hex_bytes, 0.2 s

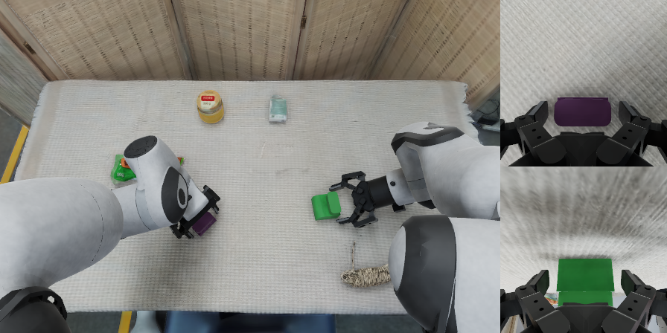R 231 842 241, -78 62 -9, 11 0 -99, 85. L -135 840 191, 25 94 -24, -69 -1 -72, 85. Camera 866, -1 92 39, 100 1 0

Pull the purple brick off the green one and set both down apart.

7F48027DE8008008000168038027E780080080000A
